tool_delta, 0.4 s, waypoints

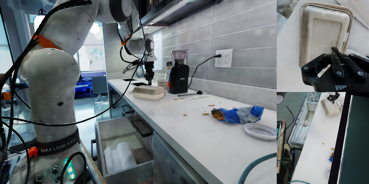R 81 170 1016, 2 100 5, 51 -6 86, 0. Camera 269, -1 22 98, 100 4 0

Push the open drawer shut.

R517323472504501442500
